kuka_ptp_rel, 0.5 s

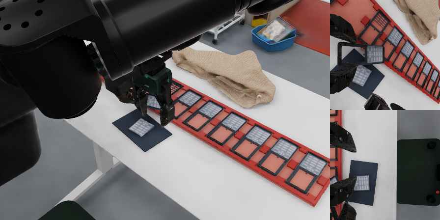R joints -111 -24 135 -117 6 -1 50, 332 -63 86, 1 0 -100, -1 100 0, 59. L joints -54 53 -73 -121 77 55 19, 385 63 65, 30 -44 -85, -81 -59 2, 54. Camera -182 -559 763, 55 49 -67, 67 -75 0

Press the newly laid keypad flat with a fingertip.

R: PTP_REL {A1 0.01, A2 -0.27, A3 0.65, A4 1.28, A5 1.07, A6 -2.07, A7 -0.74}
R: GRIP(59.7)
L: PTP_REL {A1 6.59, A2 -1.38, A3 4.56, A4 1.74, A5 13.97, A6 -7.37, A7 26.08}
L: GRIP(40.2)
